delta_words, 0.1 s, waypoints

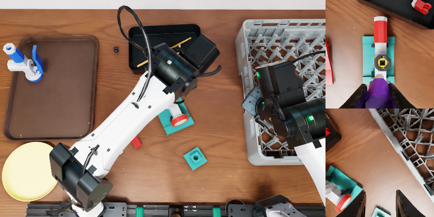R 236 646 245, 6 88 47, 81 23 -54, 28. L 12 658 300, -9 92 38, 91 -8 42, 20. Camera 898, 0 94 34, 100 0 0

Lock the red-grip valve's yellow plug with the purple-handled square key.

R right 0 tipaway 0 L right 8 down 33 away 19 tipnear 3 tipleft 2 close 11
